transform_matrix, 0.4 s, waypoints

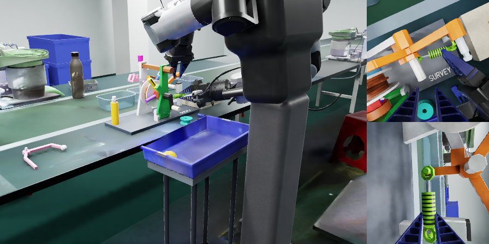R 468 -98 73, 89 39 -24, 26 -2 96, 18. L 437 -44 177, 32 -13 -94, -37 -93 0, 24. Camera -569 1004 473, 64 -69 -33, -73 -68 1
right matrix: -0.373 0.265 0.890 0.468 0.921 -0.015 0.390 -0.098 0.117 0.964 -0.238 0.073; gripper: 0.018
left matrix: 0.870 -0.375 0.320 0.437 -0.352 -0.927 -0.129 -0.044 0.345 0.000 -0.939 0.177; gripper: 0.024

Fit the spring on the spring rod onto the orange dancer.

right matrix: -0.366 0.265 0.892 0.467 0.924 -0.011 0.382 -0.107 0.111 0.964 -0.240 0.072; gripper: 0.000
left matrix: 0.871 -0.369 0.324 0.437 -0.348 -0.929 -0.121 -0.044 0.346 -0.007 -0.938 0.177; gripper: 0.025
